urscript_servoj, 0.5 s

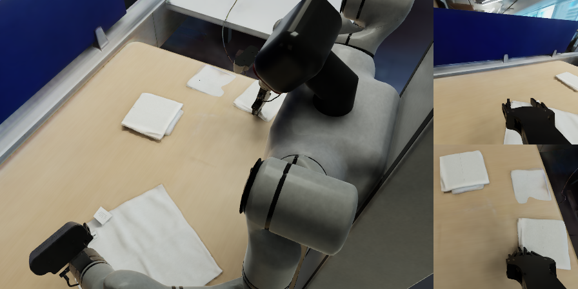R joints -1 82 -119 -110 -141 -74 221, 218 -331 24, 15 -3 -99, -13 -99 1, 9. L joints 2 -121 60 95 126 63 -129, 423 319 135, 79 -23 -57, -27 -96 1, 64. Camera -9 432 878, 27 -54 -80, -90 -44 0
servoj([-0.0159, 1.4259, -2.0682, -1.9164, -2.4597, -1.2950, 3.8513]) # right
rq_move(220) # right
servoj([0.0401, -2.1190, 1.0456, 1.6636, 2.1924, 1.0910, -2.2561]) # left
rq_move(0) # left

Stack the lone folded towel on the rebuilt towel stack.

servoj([0.3517, 1.4910, -1.9554, -2.1976, -2.3062, -1.8184, 4.2153]) # right
rq_move(255) # right
